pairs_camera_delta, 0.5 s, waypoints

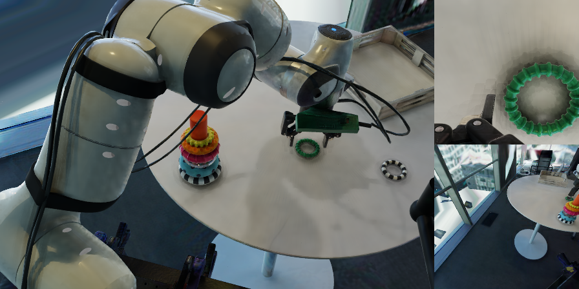R 235 -1 1148, 0 66 75, -100 -4 3, 81. Camera 881, 0 -66 -75

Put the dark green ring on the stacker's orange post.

position x=+1 y=+10 z=+13 rotation rx=+0.1 ry=-0.1 rz=+0.0 grip=-1
